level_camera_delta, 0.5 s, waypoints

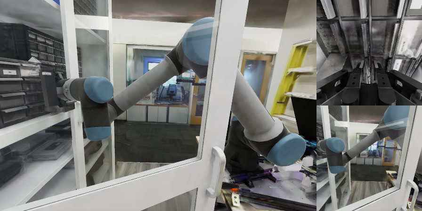R -416 63 510, -88 9 46, -8 -100 4, 16. Camera 166, 1 20 98, 100 -5 0

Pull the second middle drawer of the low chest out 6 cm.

R490504501500500499499
